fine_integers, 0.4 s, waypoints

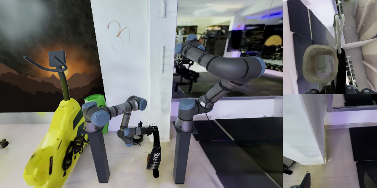R 372 -454 1079, 48 -2 -88, -3 -100 1, 87. L 186 -160 477, 26 -96 -15, -15 -19 97, 9. Camera -843 -76 1275, 93 5 -35, 4 -100 -4
37219,-45373,107910,30279,-481,7730,8706,18557,-15988,47713,17292,553,3398,940

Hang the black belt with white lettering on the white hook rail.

37220,-45373,107913,30279,-481,7731,8707,19764,-16227,54341,16514,-710,3416,12
